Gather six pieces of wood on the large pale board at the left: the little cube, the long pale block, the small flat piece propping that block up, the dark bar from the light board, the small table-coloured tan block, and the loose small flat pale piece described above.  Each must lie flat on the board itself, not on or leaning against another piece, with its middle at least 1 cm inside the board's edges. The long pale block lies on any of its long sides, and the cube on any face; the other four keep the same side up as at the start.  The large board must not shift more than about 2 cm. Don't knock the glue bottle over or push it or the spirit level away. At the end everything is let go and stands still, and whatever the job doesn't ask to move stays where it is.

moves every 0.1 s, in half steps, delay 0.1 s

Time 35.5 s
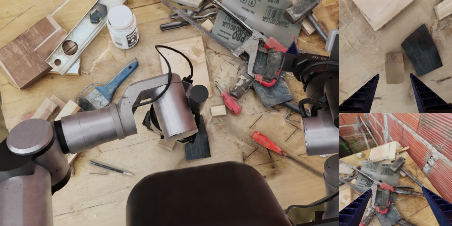C578 R582718337513556582599501484104e586714233 L499770294499600500593501462064e442688272

L500526500
L500518498
L500508500500498500460
L500504498500498500460
L500500500500500500460
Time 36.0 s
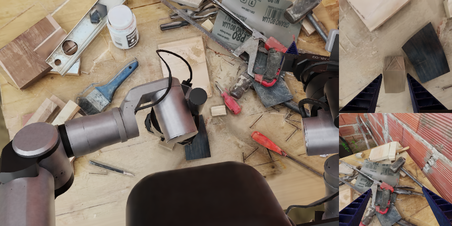C578 R582718337513556582599501484104e586714233 L499775294499600500593501463045e443690271

L500500500500500500463
L500500500500500500463
L500500500500500500463
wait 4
L500488500
L500476500
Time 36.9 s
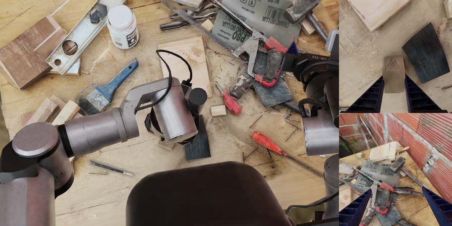C578 R582718337513556582599501484104e586714233 L499775294499600500593501463038e443690271

L500440502
L498414504
L460408503502504498490
L418416498502508498490
L384450495502510500490
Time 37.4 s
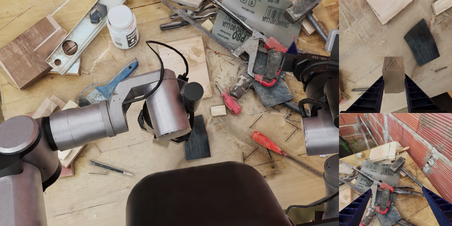C578 R582718337513556582599501484104e586714233 L493759293499600500592501462038e435684272

L376480490500512498490e384462467
L367498486498512500490e385462453
L367500486500514500490
L369502484500514500490
L369502486500512500490
